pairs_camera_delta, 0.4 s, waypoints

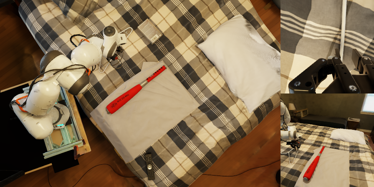R -181 -321 1463, -2 10 99, -83 -55 4, 28. Camera 1475, 0 -8 -100

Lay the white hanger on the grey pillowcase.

position x=+7 y=-7 z=+39 rotation rx=+1.0 ry=+1.3 rz=-0.1 grip=+1
